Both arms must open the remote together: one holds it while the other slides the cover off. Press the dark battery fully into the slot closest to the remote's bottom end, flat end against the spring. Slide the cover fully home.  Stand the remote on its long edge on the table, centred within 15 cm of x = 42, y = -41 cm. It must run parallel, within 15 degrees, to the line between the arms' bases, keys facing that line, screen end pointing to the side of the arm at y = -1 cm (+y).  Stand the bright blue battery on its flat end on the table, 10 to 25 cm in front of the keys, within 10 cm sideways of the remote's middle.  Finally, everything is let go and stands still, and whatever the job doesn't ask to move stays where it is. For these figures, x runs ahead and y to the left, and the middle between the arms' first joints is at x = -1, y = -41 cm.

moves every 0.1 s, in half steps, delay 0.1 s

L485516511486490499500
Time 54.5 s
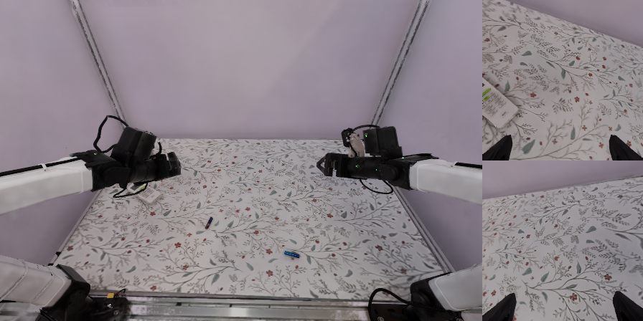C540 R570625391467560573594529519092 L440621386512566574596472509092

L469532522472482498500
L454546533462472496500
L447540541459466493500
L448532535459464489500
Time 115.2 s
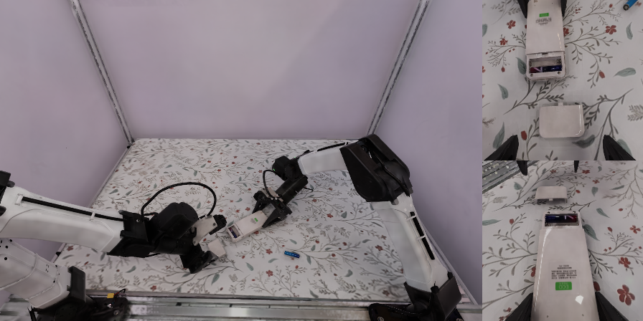C540 R513663366429556457448500585055 L477655340553578534549505413079

L521480517499490480500
L521480517501492482500
L517484515499494484500
L517484515499494486500
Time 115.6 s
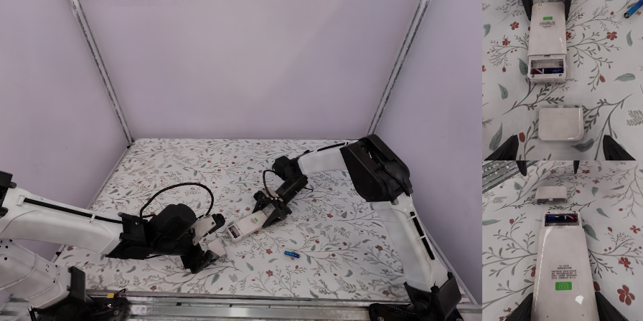C540 R513663366429556457448500585055 L477655340555576535551502414079

L515486513499494488500
L513488513499494490500
L511490509499496492500
L506496506
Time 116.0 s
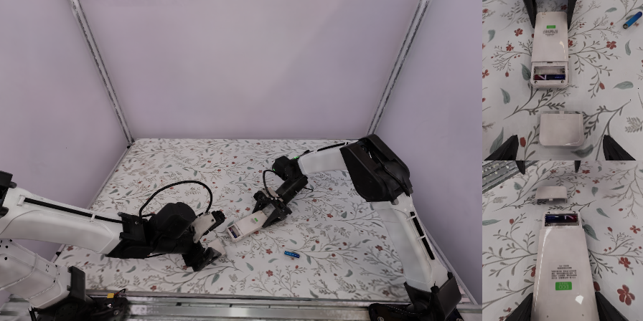C540 R513663366429556457448500585055 L478653341558573536553500415079

L504500502
hold
hold
hold
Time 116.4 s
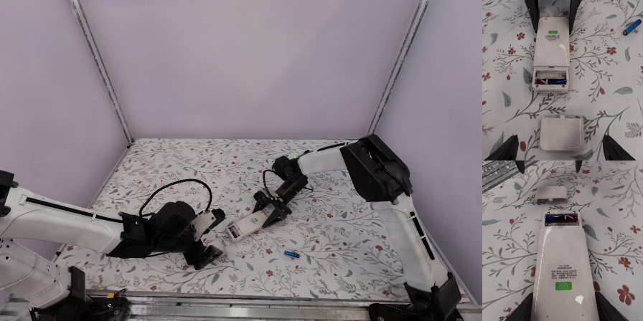C540 R513663366429556457448500585055 L479653342559572536554499416079

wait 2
L504510502
L506522502502502502500
L506520502
L508518503
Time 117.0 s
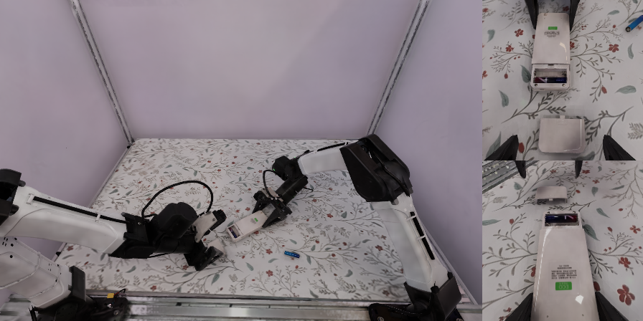C540 R513663366429556457448500585055 L479655342558573536554499416079

L508514503504504498500
L506518502
L502514500
L500514500
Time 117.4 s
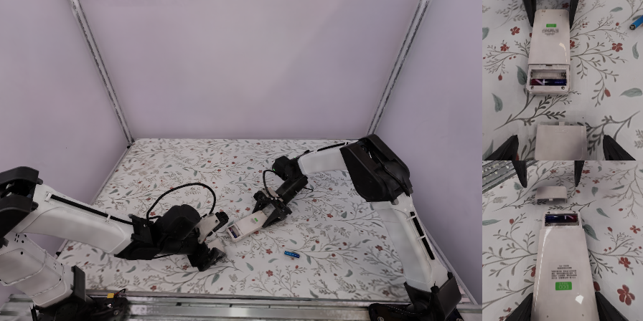C540 R513663366429556457448500585055 L481658342558573536554499416079

L502514500
L502520500
L500522500502504502500
L498514498
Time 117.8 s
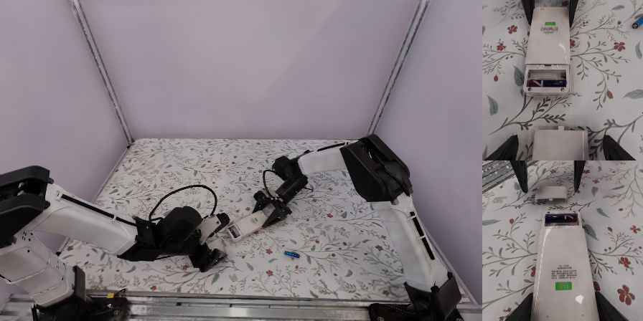C540 R513663366429556457448500585055 L482660343559573536554498416079

L498506498
L496504498
L496504498
L494506496
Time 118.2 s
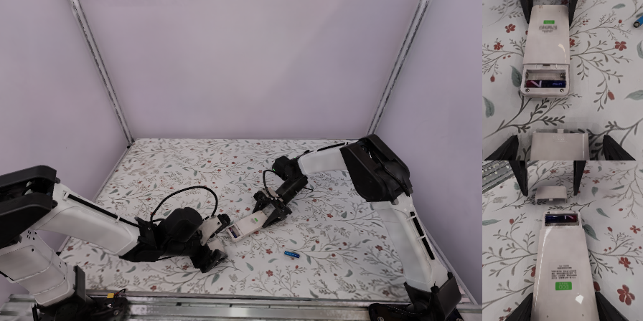C540 R513663366429556457448500585055 L482660343559572536553498416079

L494506496
L494506496
L496502498
hold
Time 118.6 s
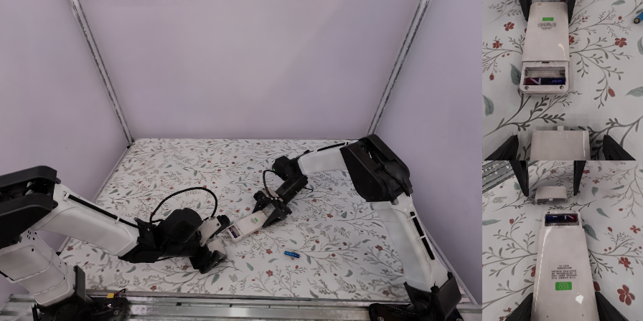C540 R513663366429556457448500585055 L481661343559572536553499415079

hold
hold
hold
L500498500500500500466
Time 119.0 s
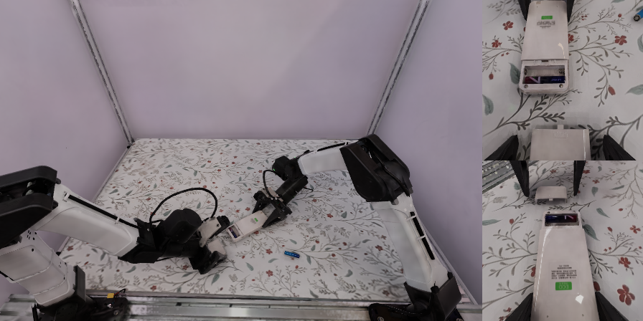C540 R513663366429556457448500585055 L481661343559573536552500415079

L500498502500500500466
L500498502500500500479
L500498502500500500493
L500498502500500500493
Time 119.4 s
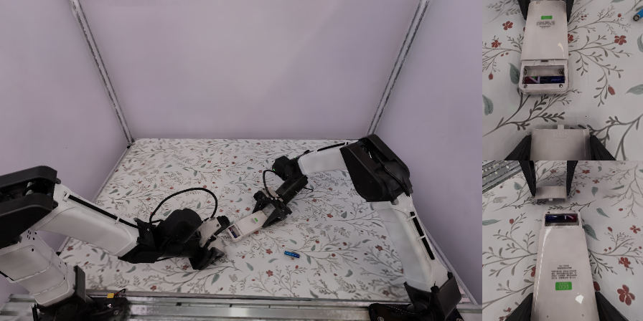C540 R513663366429556457448500585055 L481661342559573535552500415054

L500498500500500500493
L500478500
L502456500
L506438504
L517424511502500500490
L534440526508498503490
L540466534511498509490
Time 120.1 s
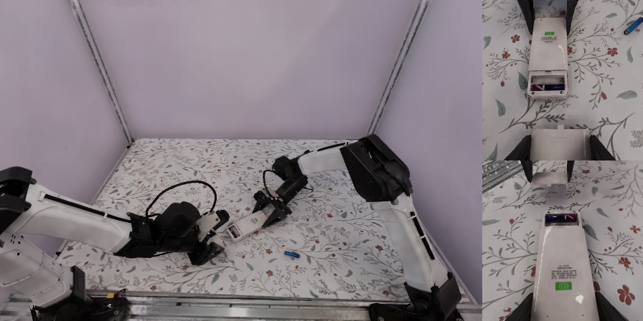C540 R513663366429556457448500585055 L482654343560572536552500414054

L528490526509498511490
L526510526509496513490
L522514525509496511490
L528508524511496509490
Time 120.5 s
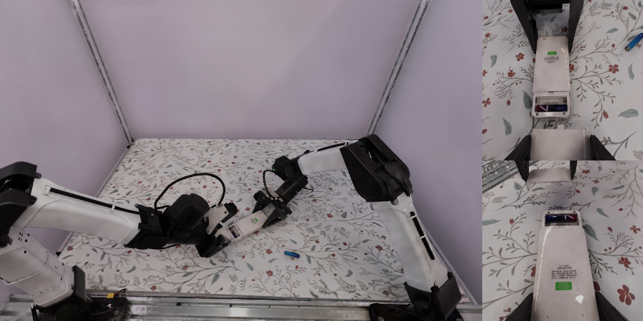C540 R513663366429556457448500585055 L487652347558572538552504415054

L525506520510498505490
L523504517508498501490
L521504513508498499490
L523502513508498497490
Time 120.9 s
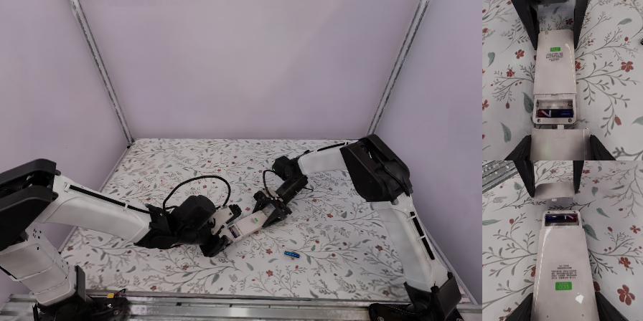C540 R513663366429556457448500585055 L488656349554574539552507415054

L523500513508500495490
L523502513508500495490
L521500511506500496490
L519498509506498498490
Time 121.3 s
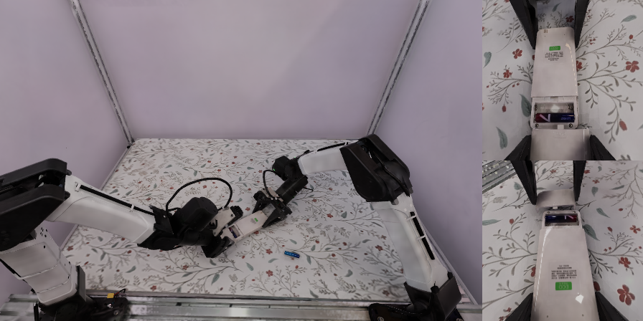C540 R513663366429556457448500585055 L489658350554574540552508415054

L514496507
L512496507
L512496505
L512496505
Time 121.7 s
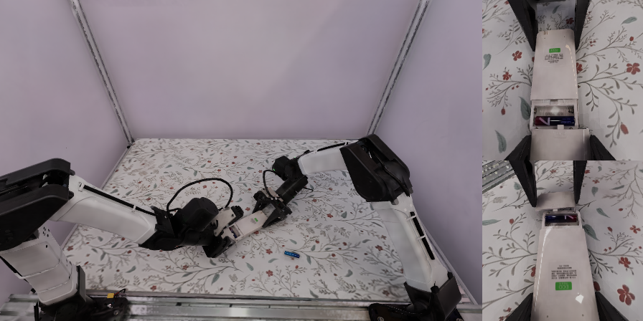C540 R513663366429556457448500585055 L489658350555573541552508415054

L512496505
L510496503
L506496502
L504496500
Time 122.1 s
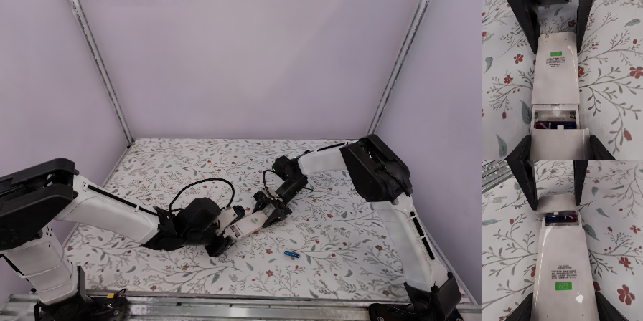C540 R513663366429556457448500585055 L490658351554573542553510416054

L502496500
L502496500
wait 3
L500498504
L499500508
L497502510
L495504512
L493504516
L491506519
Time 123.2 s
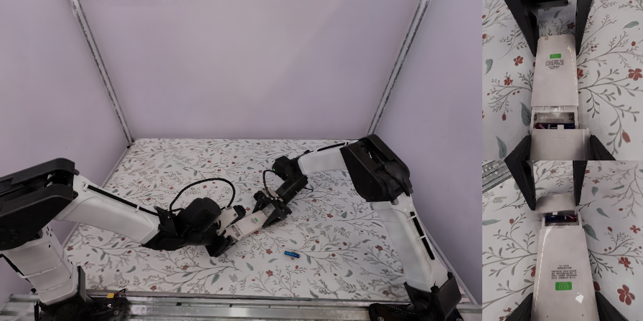C540 R513663366429556457448500585055 L491658351554572543553510416054

L495508516494500494490
L499508512490502493490
L502510506485502489490
L502510504483502489490
